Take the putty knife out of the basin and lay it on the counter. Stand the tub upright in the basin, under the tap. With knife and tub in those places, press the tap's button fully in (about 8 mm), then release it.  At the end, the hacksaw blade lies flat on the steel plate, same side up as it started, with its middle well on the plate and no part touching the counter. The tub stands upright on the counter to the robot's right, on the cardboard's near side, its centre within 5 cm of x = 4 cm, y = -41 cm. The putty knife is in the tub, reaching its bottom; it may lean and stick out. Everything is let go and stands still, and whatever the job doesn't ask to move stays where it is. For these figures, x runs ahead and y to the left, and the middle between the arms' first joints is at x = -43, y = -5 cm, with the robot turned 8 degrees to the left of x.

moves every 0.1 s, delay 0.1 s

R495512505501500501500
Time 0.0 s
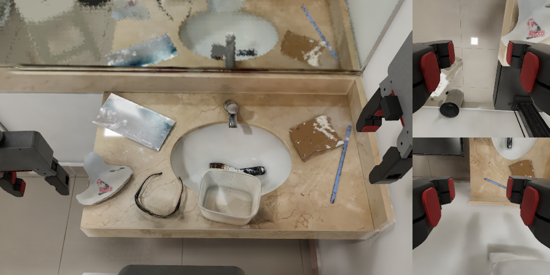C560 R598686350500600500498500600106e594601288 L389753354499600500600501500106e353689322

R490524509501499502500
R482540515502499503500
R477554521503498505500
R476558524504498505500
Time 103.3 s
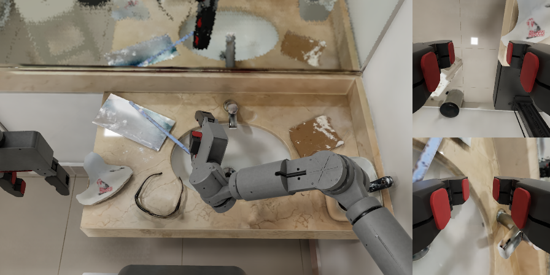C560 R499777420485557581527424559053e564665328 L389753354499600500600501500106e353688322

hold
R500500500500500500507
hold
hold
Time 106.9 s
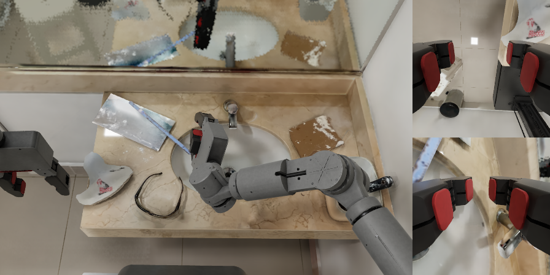C560 R499777420486557581527424559046e564665328 L389753354499600500600501500106e353688322

R500500500500500500510
hold
R500500500500500500506
R500500501500500500510
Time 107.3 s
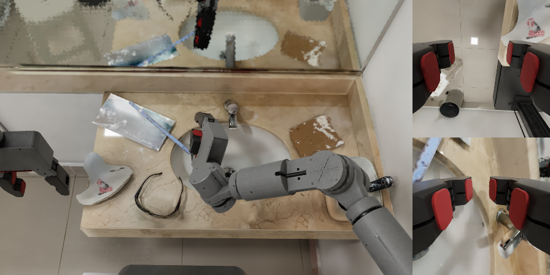C560 R499777420486557581527424559056e564665328 L389753354499600500600501500106e353688322

hold
hold
R500500500500500500514
hold
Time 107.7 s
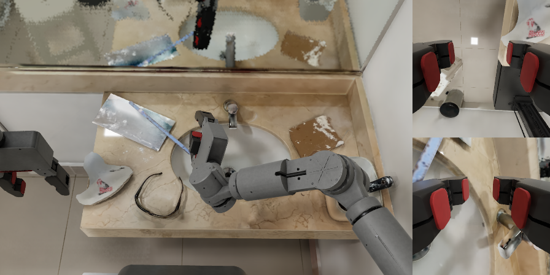C560 R499777420485558580527424559051e564665328 L389753354499600500600501500106e353688322

hold
R500500500500500500514
hold
hold
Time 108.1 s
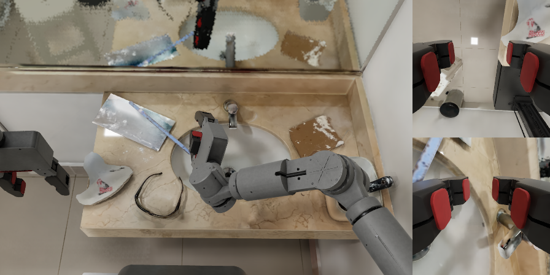C560 R499777420485558580527424559034e564665328 L389753354499600500600501500106e353688322

R500500500500500500510
hold
hold
R501500500500500500512
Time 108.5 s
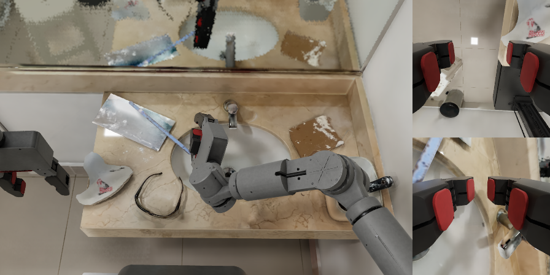C560 R499777420485558580527424559053e564665328 L389753354499600500600501500106e353688322

R500500500500500500507
hold
R500500500500500500510
R500500500501500500507
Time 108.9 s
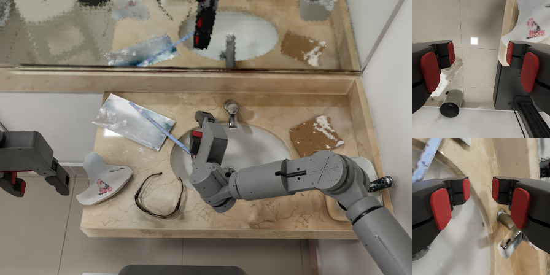C560 R499777420485558580527424559056e564665328 L389753354499600500600501500106e353688322

hold
R501500500500500500509
R500500500500500500507
hold
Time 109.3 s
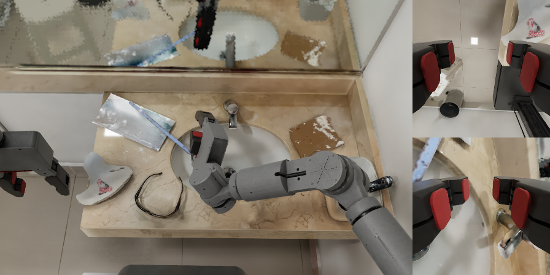C560 R499777420485557581527424559049e564666328 L389753354499600500600501500106e353688322

R500500500500500500506
R500499500500500500510
hold
R502501499500500500508
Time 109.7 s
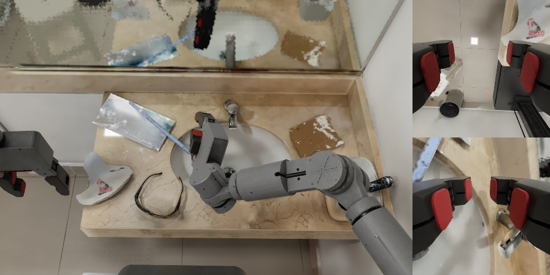C560 R499777420486557581527424559043e564665328 L389753354499600500600501500106e353688322

R505501497500500500515
R508500494500500500505
R511500494500500500514
R509499492500499498509
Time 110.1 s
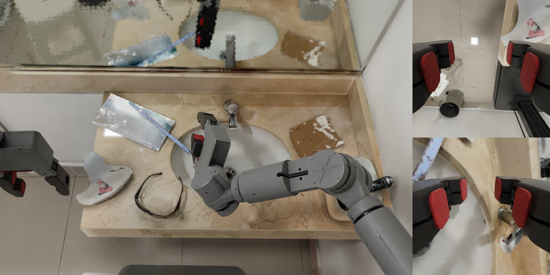C560 R501778418485557580527424559064e565664328 L389753354499600500600501500106e353688322

R506497490501497496508
R500495487501494492513
R495494485501491489524
R494493484502490489510e499493499
